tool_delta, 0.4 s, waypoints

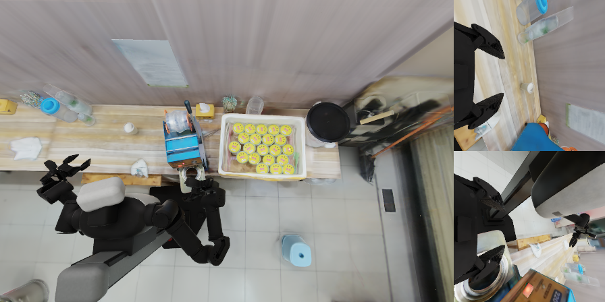R -296 1193 5, -79 60 -12, 3 24 97, 92. L -988 1214 241, 28 56 78, 95 -3 -32, 92. Camera 1456, -1 98 22, 100 1 0

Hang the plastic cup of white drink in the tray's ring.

R564539573479542481500
